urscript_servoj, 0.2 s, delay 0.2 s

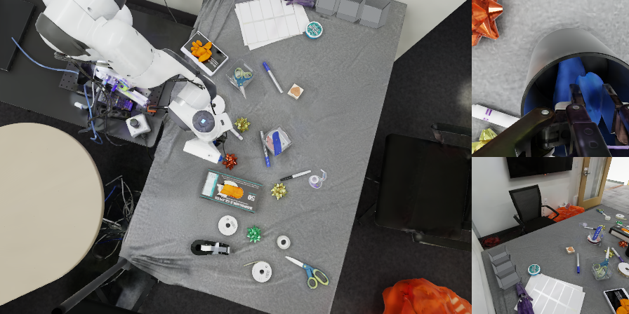R joints -35 14 11 -142 -3 154 -108, 427 -178 83, -3 4 -100, -100 9 3, 20. Camera 601 -371 1312, -4 12 -99, 96 30 0
servoj([-0.6059, 0.2500, 0.1905, -2.4820, -0.0452, 2.6922, -1.8813])
rq_move(196)

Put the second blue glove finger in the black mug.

servoj([-0.5760, 0.2644, 0.1599, -2.4769, -0.1073, 2.7409, -1.8090])
rq_move(255)
